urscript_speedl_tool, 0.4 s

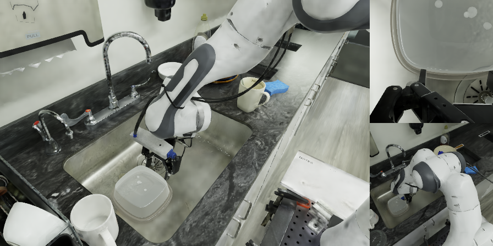R -64 653 510, -18 96 -23, -81 -1 59, 79. Camera 542, 3 64 77, 100 -5 0

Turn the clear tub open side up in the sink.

speedl(in_tool([0.058, 0.000, 0.019, -0.01, 0.06, 0.00]), a=5)
rq_move(23)
